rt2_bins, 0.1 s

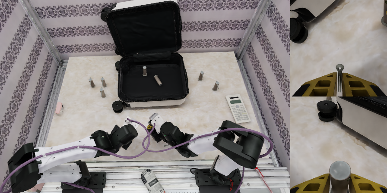R 234 -15 73, 67 59 -46, 68 -73 4, 20. L 191 104 101, 63 -17 -76, -56 -78 -28, 3. Camera -174 -15 977, 54 3 -84, -2 -100 -4

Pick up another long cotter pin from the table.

0 126 128 118 127 128 128 255 128 128 128 129 128 128 255
